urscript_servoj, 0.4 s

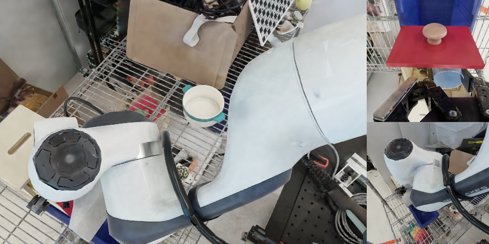R joints 19 43 9 -85 -38 148 49, 749 328 221, 48 -3 -88, -4 100 -6, 48. Camera 393 402 847, 29 -45 -84, -84 -54 0
servoj([0.3248, 0.7578, 0.1516, -1.4843, -0.6557, 2.5897, 0.8607])
rq_move(116)

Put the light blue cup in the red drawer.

servoj([0.3234, 0.7515, 0.1523, -1.4905, -0.6527, 2.5862, 0.8576])
rq_move(229)
